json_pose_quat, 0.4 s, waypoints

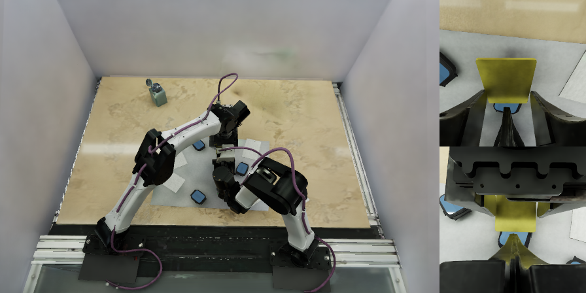R 341 -31 35, 97 12 -20, 12 -99 -1, 0. L 386 -30 44, 36 3 -93, 7 -100 -1, 53. Camera -156 -34 966, 50 1 -86, 6 -100 2
{"right": {"position": [0.341, -0.031, 0.035], "rotation": [0.042, -0.774, -0.044, -0.630], "gripper": 0.000}, "left": {"position": [0.386, -0.030, 0.044], "rotation": [0.011, -0.983, -0.034, -0.182], "gripper": 0.053}}

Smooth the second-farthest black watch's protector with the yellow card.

{"right": {"position": [0.333, -0.039, 0.007], "rotation": [0.013, -0.797, -0.082, -0.599]}, "left": {"position": [0.415, -0.036, 0.049], "rotation": [0.011, -0.969, -0.035, -0.244], "gripper": 0.013}}
